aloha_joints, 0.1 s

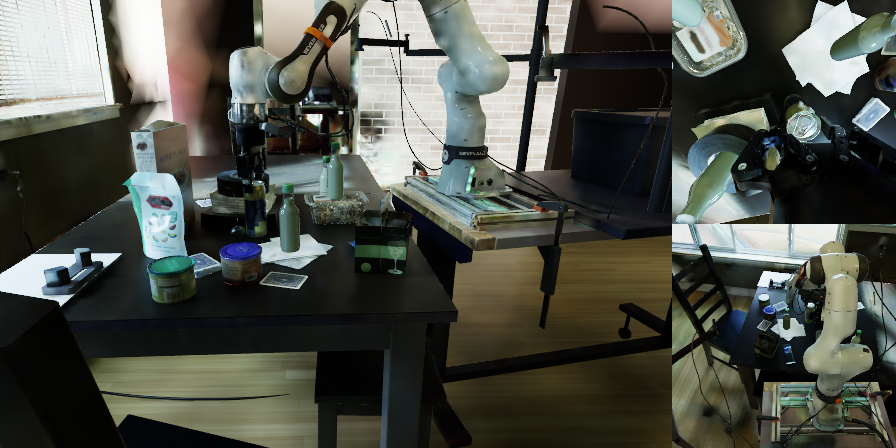R joints 3 29 -1 -113 0 143 29, 615 26 132, 1 0 -100, 44 90 1, 65. Camera 649 1162 402, -21 -93 -32, -98 22 0
[0.051, 0.513, -0.013, -1.975, 0.006, 2.488, 0.509, 0.74]

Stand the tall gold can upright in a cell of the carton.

[0.051, 0.510, -0.012, -1.972, 0.009, 2.475, 0.507, 0.28]
